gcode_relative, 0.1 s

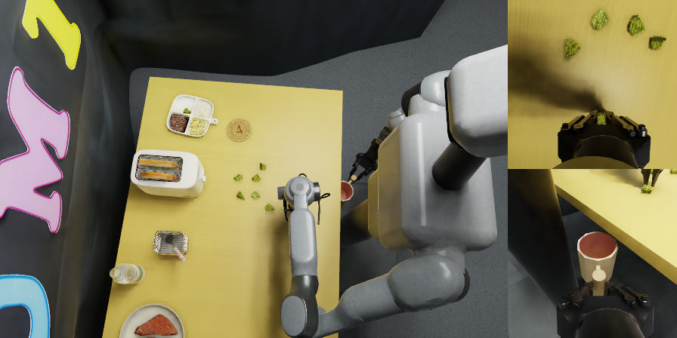R 38 -169 -84, 40 58 -71, 82 -57 0, 22. L 255 -79 14, -6 -22 -97, 16 -96 21, 15. Camera 391 251 1391, 3 -28 -96, -100 -9 0

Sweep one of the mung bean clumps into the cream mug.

T1 G91 G1 X0.0 Y0.0 Z0.0 A0.0 B0.0 C0.0 S0.0
T2 G91 G1 X-12.7 Y-2.6 Z0.3 A-0.2 B0.8 C0.1 S16.1
